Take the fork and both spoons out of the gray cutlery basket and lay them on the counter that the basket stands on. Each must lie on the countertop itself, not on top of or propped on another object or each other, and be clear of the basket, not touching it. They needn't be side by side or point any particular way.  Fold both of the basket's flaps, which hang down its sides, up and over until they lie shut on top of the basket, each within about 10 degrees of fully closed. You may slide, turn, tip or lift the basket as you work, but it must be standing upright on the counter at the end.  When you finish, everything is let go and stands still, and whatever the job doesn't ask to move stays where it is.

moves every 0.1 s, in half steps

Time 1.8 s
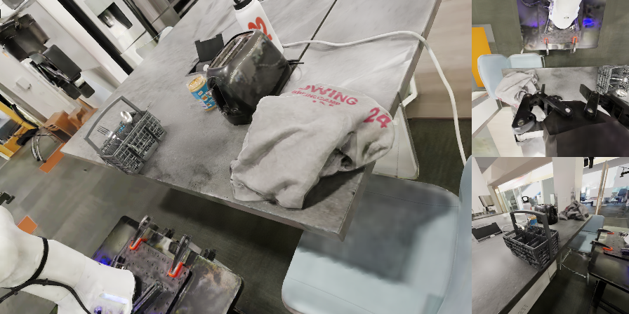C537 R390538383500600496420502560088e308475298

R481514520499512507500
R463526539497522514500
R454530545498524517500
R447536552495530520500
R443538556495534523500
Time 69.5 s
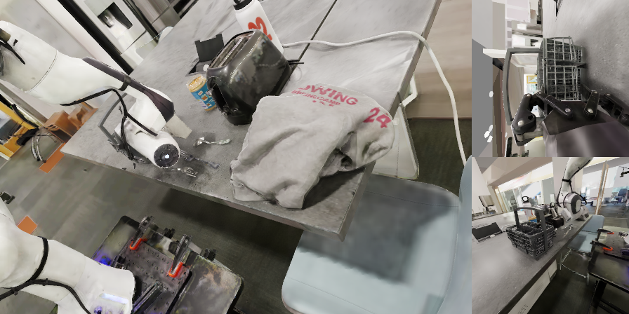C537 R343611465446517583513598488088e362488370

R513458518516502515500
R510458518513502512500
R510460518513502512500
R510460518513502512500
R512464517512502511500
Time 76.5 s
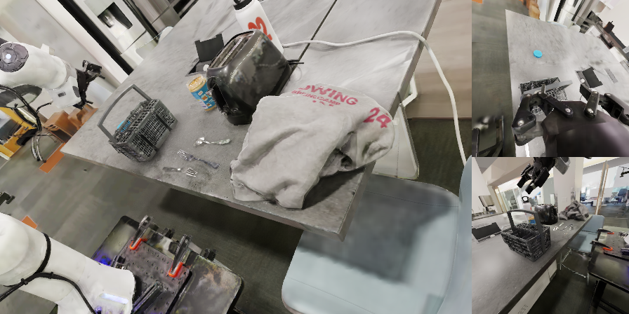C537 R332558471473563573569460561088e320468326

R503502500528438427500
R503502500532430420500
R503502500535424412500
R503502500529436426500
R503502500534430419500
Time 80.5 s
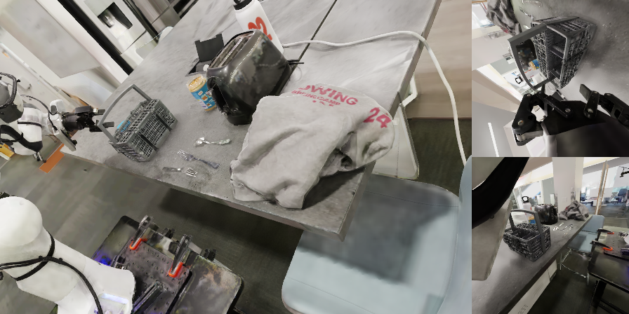C537 R307591488587548513451579536088e314508395

R513552501478494482500
R513552498480494483500
R511550497480496486500
R510548496480496486500
R511546497481496488500
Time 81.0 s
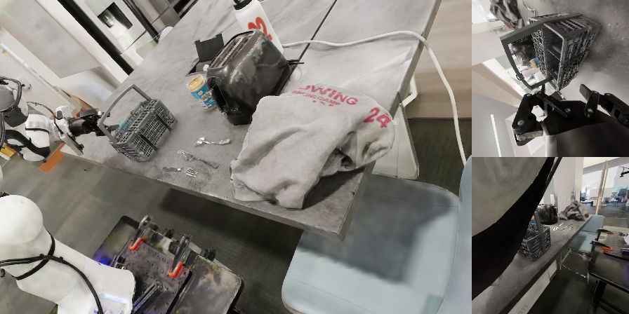C537 R308596489590542514456584532088e312512396

R510544498481496488500
R508542497481498488500
R507538496481498491500
R506532494483500492500
R506528494483500495500
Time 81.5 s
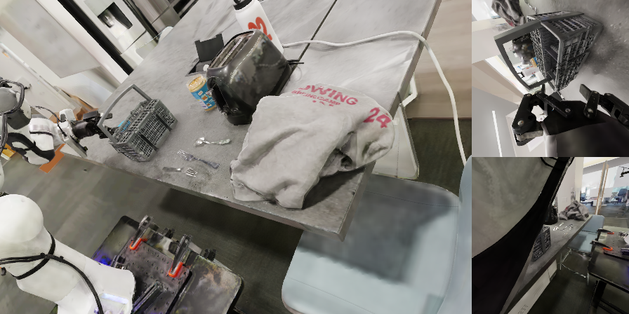C537 R309598489591539514458585531088e311514397

R506526494483500495500
R506526494483500495500
R506528494484500496500
R503526494487500496500
R501520496491500497500
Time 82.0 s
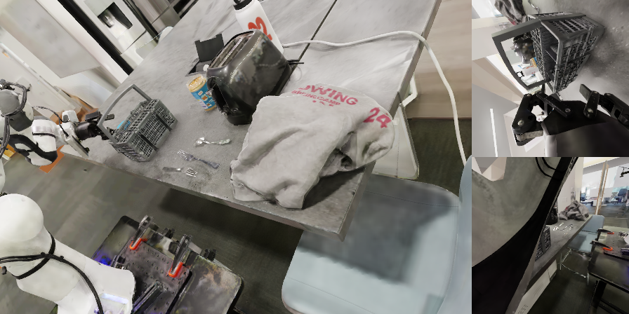C537 R310600489592538513460588526088e310516398

R500510497494502500500
R500502497
hold
R500496497
R501498496
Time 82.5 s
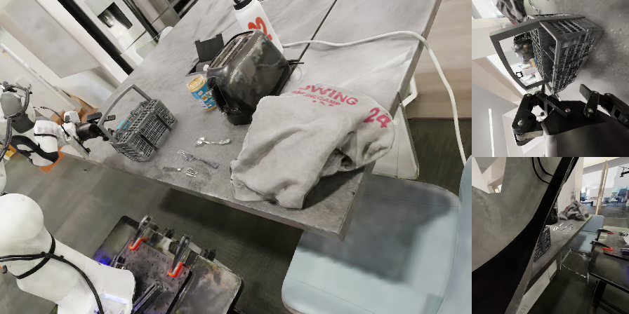C537 R310601489592538512460588524088e309518398

R501498496
R501498496
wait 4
R520516491497496494500
R534532485494496489500
R538538484493496487500
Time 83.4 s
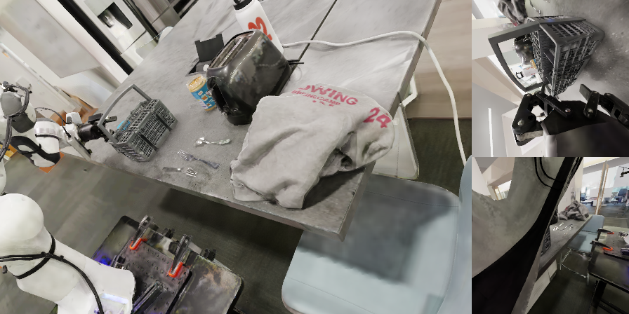C537 R312603487592537511462590523088e309518398

R541540486494494486500
R537536491494494489500
R531532496497494492500
R527526501498494493500
R523522505500494494500
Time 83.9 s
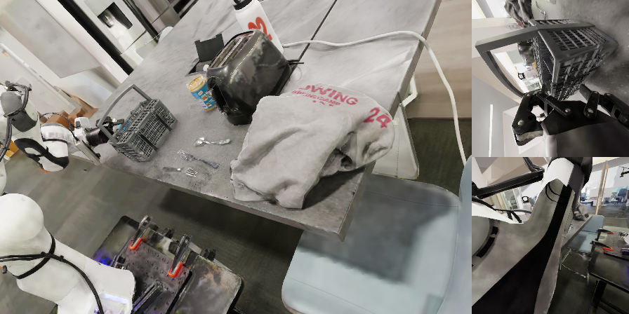C537 R318608484595531509468593518088e310518399

R520522508500494494500
R516520510501494496500
R510518510503494497500
R506516511501494499500
R505514513503494500474
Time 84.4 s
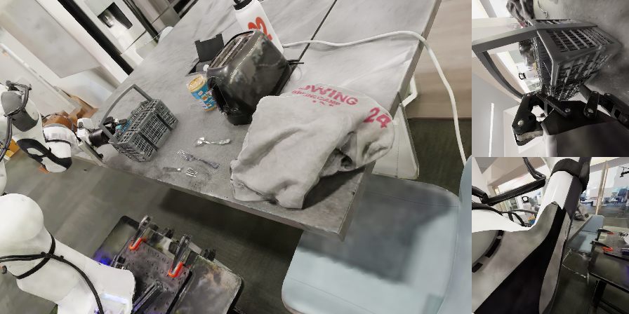C537 R320609483595530508469594518087e311519399

R502512513503494500474
R502512513503494500476
R502510510503494500486
R497510511509496511486
R493508510516498521486
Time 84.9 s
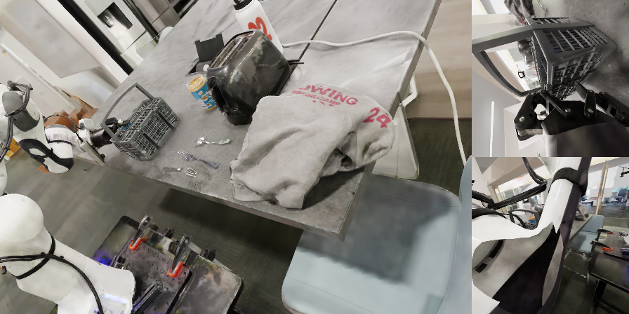C537 R321610484595530511469593518076e312518399

R487508510520498531490
R486510509522498538490
R489508500518500531490
R493508493510500521490
R494508486505502513490
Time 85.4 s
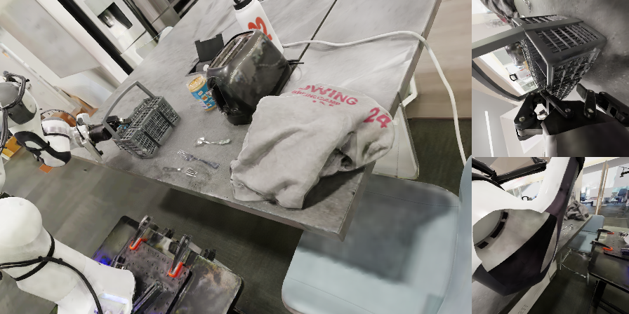C537 R320610488589542516455586526076e317513398

R494506483503502508490
R494506483502504507490
R494506483500504506490
R494506483500504506490
R494506486
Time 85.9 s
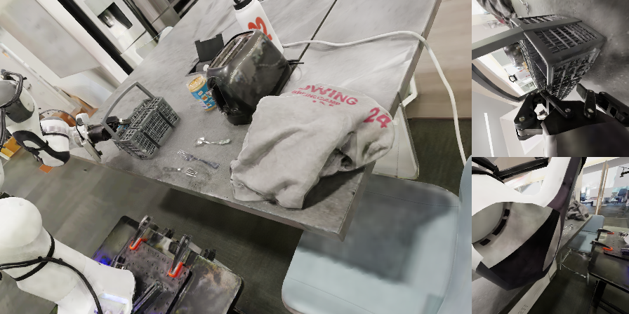C537 R319610487589543516454584528076e317512397

R497506489
R498506493
R500506497
R499506499
R499506499
R499506499
R500506500
R500506500
R500506500
R500506500
R500506500
R500506500
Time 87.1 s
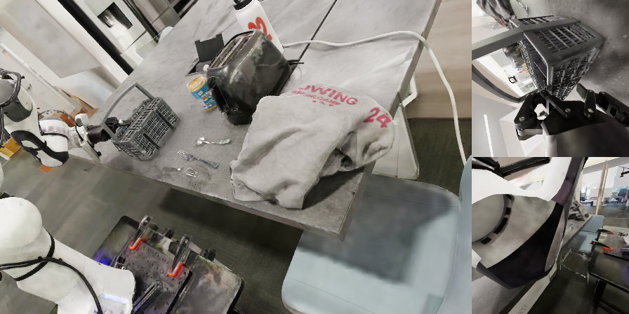C537 R319610486588544516453584528076e317511397

R500506500497500500514
R500506500497500500512
R500506500497500500512
R502496507500498497505
R502488513
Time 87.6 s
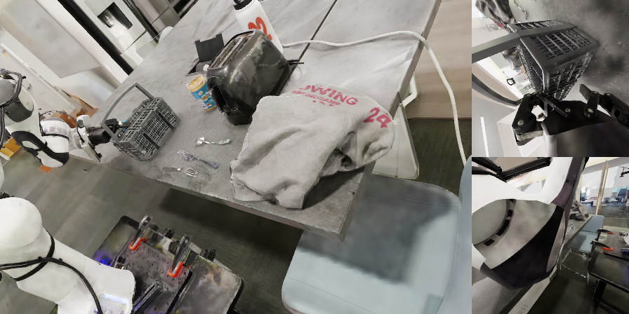C537 R319613484588546514452583527088e317511397

R500486511
R500486511
R500486511
R500488511
R500490508
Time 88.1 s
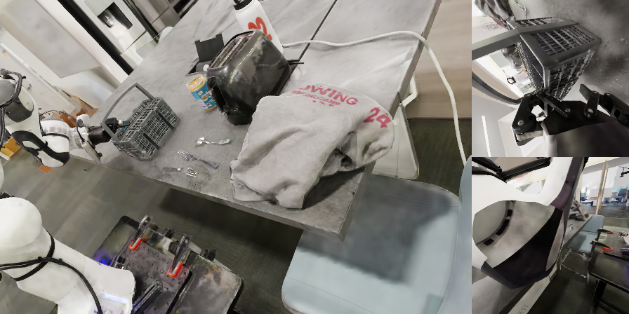C537 R319612485588545516452584528088e317512397

R499492504
R506494503494502492500
R511496505490504482500
R514498505487504476500
R511506505484504473500
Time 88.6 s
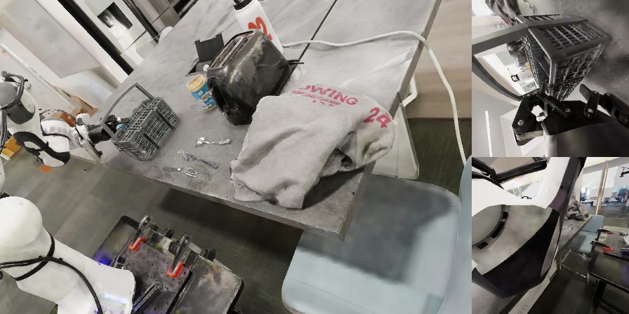C537 R321609486591539513459588524088e315514398

R510508504482504472500
R507506501482504469500
R508504500482502469500
R508502500482502469500
R506504503488502478500
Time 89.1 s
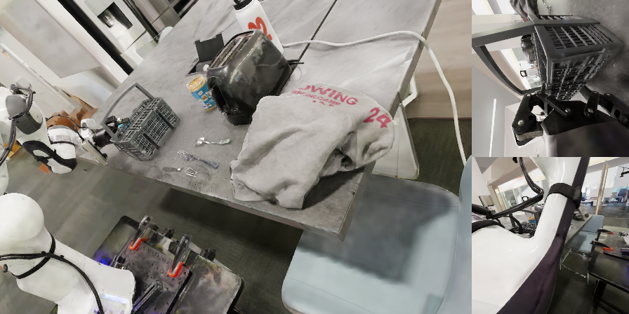C537 R322610485597524509475596514088e309522400

R503504503493502487500
R499494507491502486500
R496480507490502482500
R493474510487502476500
R489474509485500472500
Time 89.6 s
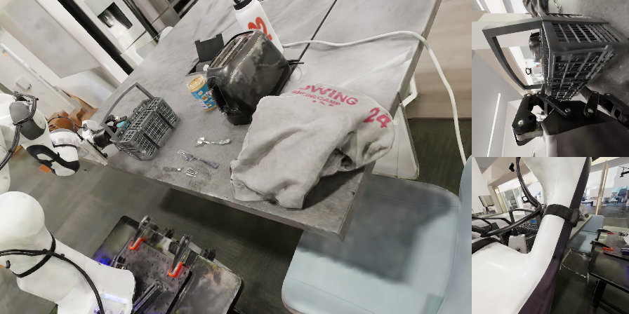C537 R322607486599515508484598507088e306527401

R490484507490500479500
R494490506495502485500
R499494504498502490500
R503492503498502493500
R504492501
